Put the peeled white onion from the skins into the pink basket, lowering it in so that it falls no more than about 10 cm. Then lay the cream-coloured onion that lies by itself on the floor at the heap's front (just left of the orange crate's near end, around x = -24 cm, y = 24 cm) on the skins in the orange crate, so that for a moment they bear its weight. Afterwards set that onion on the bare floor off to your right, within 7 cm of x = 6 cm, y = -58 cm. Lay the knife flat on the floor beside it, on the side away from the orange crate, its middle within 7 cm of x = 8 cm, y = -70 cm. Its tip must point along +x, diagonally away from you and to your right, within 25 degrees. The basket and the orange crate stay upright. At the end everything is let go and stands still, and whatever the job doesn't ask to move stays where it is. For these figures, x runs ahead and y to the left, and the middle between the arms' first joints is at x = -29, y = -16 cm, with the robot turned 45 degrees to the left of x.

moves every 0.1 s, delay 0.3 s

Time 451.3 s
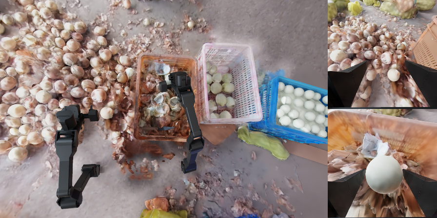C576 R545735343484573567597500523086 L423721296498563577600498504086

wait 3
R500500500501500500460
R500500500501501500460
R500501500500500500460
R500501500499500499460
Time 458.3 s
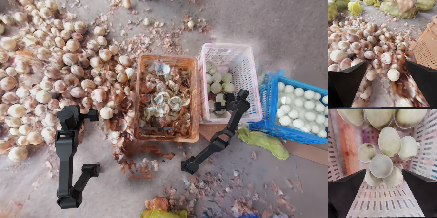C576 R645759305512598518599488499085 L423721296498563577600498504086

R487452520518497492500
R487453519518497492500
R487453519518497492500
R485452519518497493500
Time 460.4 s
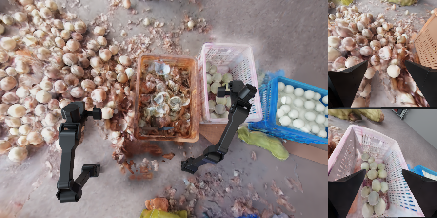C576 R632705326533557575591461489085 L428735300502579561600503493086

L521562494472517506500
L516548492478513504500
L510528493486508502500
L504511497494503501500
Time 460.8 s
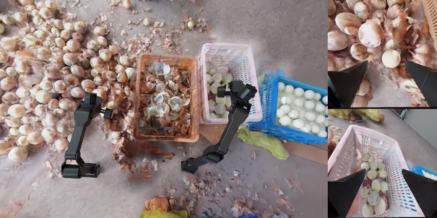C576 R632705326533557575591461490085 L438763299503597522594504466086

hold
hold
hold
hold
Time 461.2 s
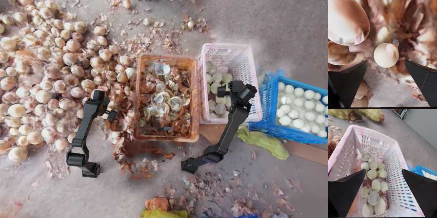C576 R632705326533557575591461490085 L441771297502599510591502459086

hold
L500506500
L501512500
L501514499
L501513499
L501508499
L501507500
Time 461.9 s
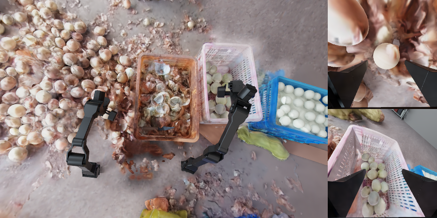C576 R632705326533557575591461490085 L441774297502599510591502459086

L501508501
L501509501
L500508501
L500507501
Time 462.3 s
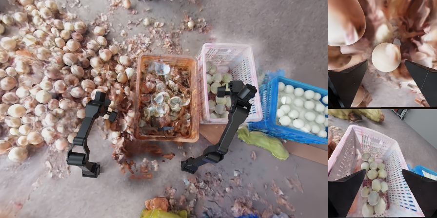C576 R632705326533557575591461490085 L441777297503599510591502459086

L500507501
L500507500
L500506500
L500505500
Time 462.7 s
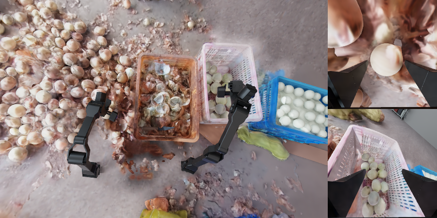C576 R632705326533557575591461490085 L441780298503599510591502459086

L500505500
L500505501
L500505500
L500505500
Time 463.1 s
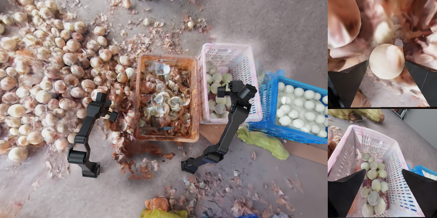C576 R632705326533557575591461490085 L441782298503599510591502459086

L500505500
L501505501
L500505501
L500506500
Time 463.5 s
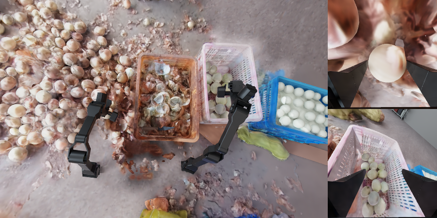C576 R632705326533557575591461490085 L441784298503599510591502459086

L500505500
hold
hold
hold
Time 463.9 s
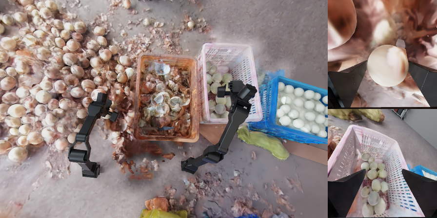C576 R632705326533557575591461490085 L441786298503599510591502459086

hold
L500500499500500500460
L500501499500501500460
L500500500500500500460
L500500500500500500460
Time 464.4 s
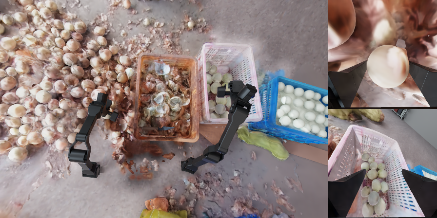C576 R632705326533557575591461490085 L441786298503599510591502459077

L500499501500500500460
hold
L501486500
L502471499501501500490
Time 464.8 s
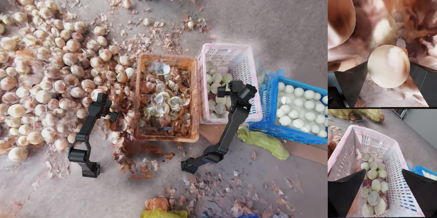C576 R632705326533557575591461490085 L441786298502599510591502459076

L510456497504502499490
L518451493506504498490
L524450491508505497490
L527452489509505496490
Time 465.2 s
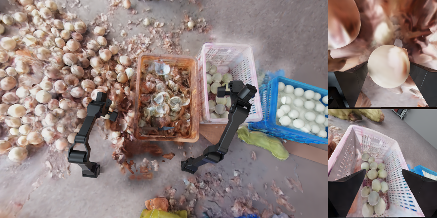C576 R632705326533557575591461490085 L442777297503599511591502458076

L527453488509506496490
L527453487509506496490
L527452486509506496490
L526453484509505495490
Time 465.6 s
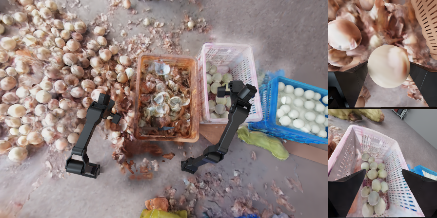C576 R632705326533557575591461490085 L453758293508597521588503452076

L525453484509506495490
L524452483508506495490
L523452482508506495490
L522452482508505494490
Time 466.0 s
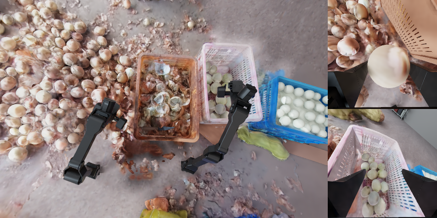C576 R632705326533557575591461490085 L463740287516593532584504445076

L522452481508506493490
L521452481508506494490
L519455481507505494490
L517458482507505494490
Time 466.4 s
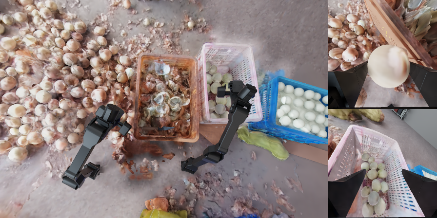C576 R632705326533557575591461490085 L473721281526588540579504439076

L509476490504503497490
L503492497
hold
hold
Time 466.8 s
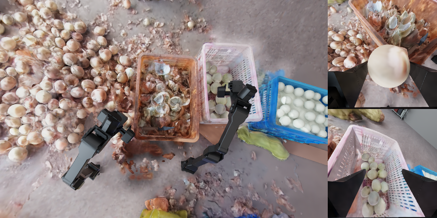C576 R632705326533557575591461490085 L480705274536582545575503434076

hold
hold
hold
hold
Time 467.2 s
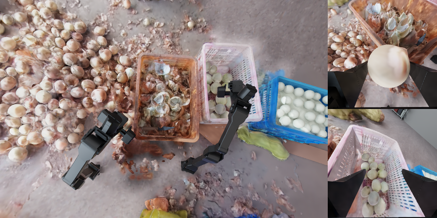C576 R632705326533557575591461490085 L479706274535582544575504434076

hold
L509500506501501498490
L534503520503503496490
L565508535506505493490
L589515539507508490490
L595518533507509489490
L584518522506508490490
L556513511503505493490
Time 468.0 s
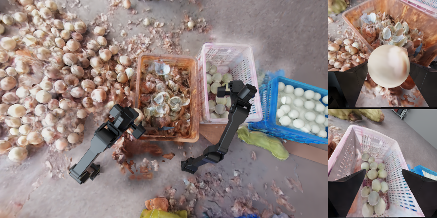C576 R632705326533557575591461490085 L502710285545576547571502429076

L523505504501502497490
L504500501
L500499500
hold
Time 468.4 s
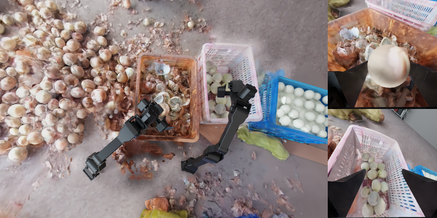C576 R632705326533557575591461490085 L527717290556569546565499424076

L500498500
hold
hold
hold
hold
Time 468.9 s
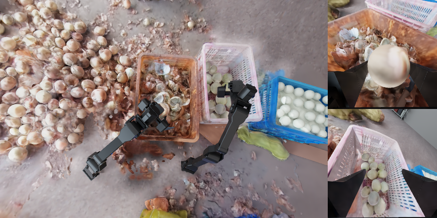C576 R632705326533557575591461490085 L526716290556569546565499424076

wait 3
L500502500
L499503500
L500505499
L500504499
L501503500
L500504500
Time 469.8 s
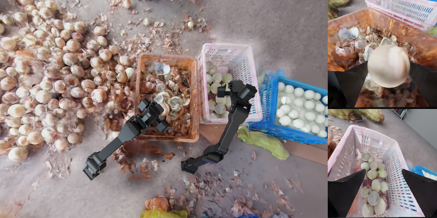C576 R632705326533557575591461490085 L526718290555569546565499424076

L499504500
L500504500
L500504500
L500504500
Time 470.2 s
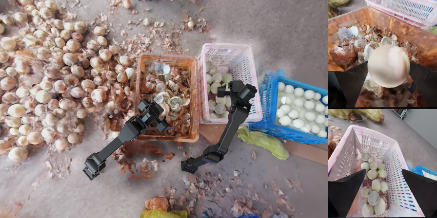C576 R632705326533557575591461490085 L526719290555569546565499424076

L500504500
L500504500
L500505500
L501506499
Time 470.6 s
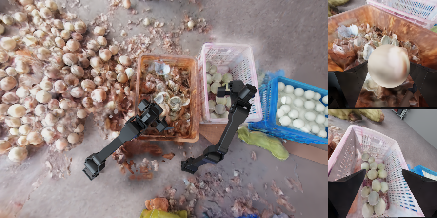C576 R632705326533557575591461490085 L526720290556569547565499424076

L500507500
L500506499
L500507500
L500508501
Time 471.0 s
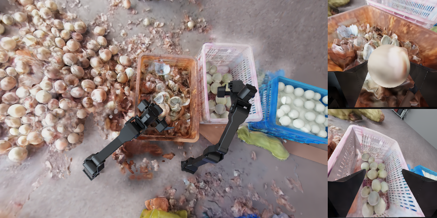C576 R632705326533557575591461490085 L526721290556568547565499424076

L500500500500500500490
L500500500
hold
L501502500
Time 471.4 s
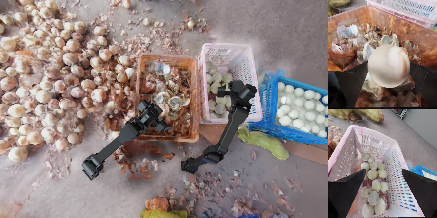C576 R632705326533557575591461490085 L526722290557568547565499424076

L500503500
L500502500500500500514
L500502500500500500510
L501501500500500500510
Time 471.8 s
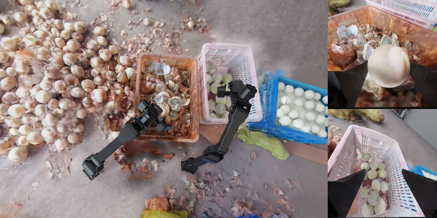C576 R632705326533557575591461490085 L526721290557568547565499424076

hold
L491491492
L483480484
L477474480
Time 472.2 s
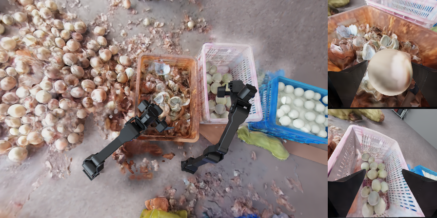C576 R632705326533557575591461490085 L526722290557567547565498424086

L475473478
L485483486
L495493495
hold
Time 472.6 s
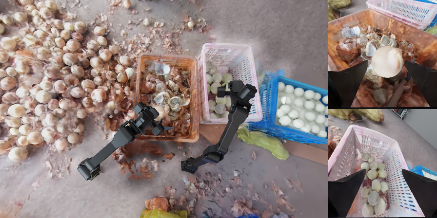C576 R632705326533557575591461490085 L518713283557567547565498424086

hold
hold
hold
L490498504500498500500
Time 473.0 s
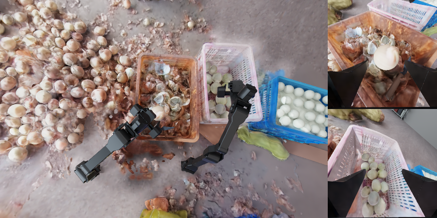C576 R632705326533557575591461490085 L517711282557567547565498424086

L465492512500492500500
L432486519500484499500
L408482518501479499500
L396484510501475499500
L396486499502474499500
L408491489502476499500
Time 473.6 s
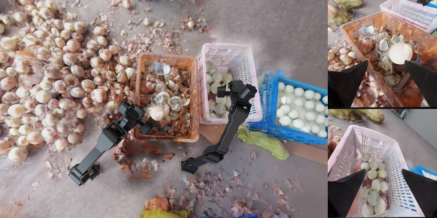C576 R632705326533557575591461490085 L493706289547567558578498438086

L429494484501481500500
L457498487500488500500
L484500494500496500500
L498501499
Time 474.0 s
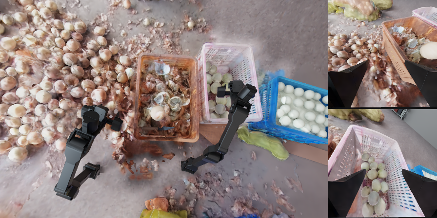C576 R632705326533557575591461490085 L456701287527564572594499466086

hold
hold
hold
hold
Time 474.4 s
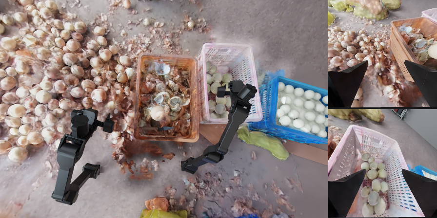C576 R632705326533557575591461490085 L452701286524565573595499470086

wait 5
R493501501
R477501502499497502500
R452502503498493505500
R431502500496490508500
R413503495495486510500
R402503485493484510500
R395505474491484510500
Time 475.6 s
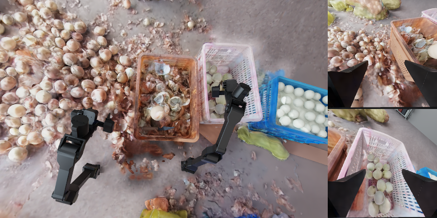C576 R615705328523560576594466498085 L452701286524565573595499470086

R395504462490483509500
R401505451488483508500
R410505443488484507500
R422504438488485506500
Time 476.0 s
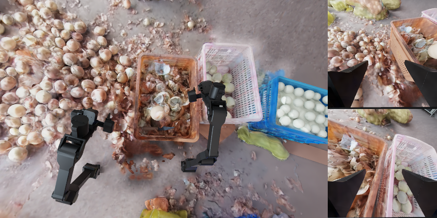C576 R573707319497570571595481523085 L452701286524565573595499470086

R436504437489486504500
R451504440489487502500
R464503449491490501500
R476502461494493500500
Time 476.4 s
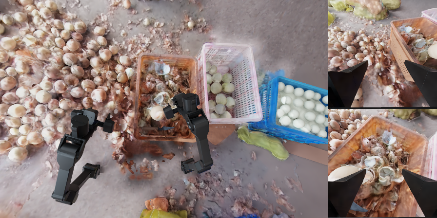C576 R540708296477579556589494545085 L452701286524565573595499470086

R487500476497496500500
R496500491
hold
hold
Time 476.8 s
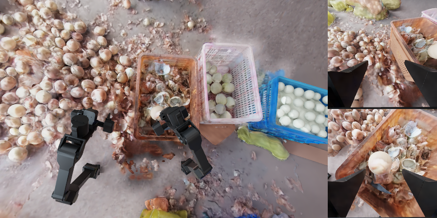C576 R528708280470584546583500555085 L452701286524564573595499470086

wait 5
R497505503
R495510506
R494512507
R496507505
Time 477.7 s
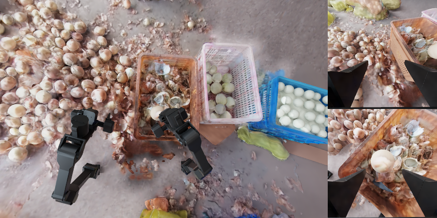C576 R528709279470584545583500555085 L452701286524564573595499470086

R497507504
R496509505
R496510506
R496510505
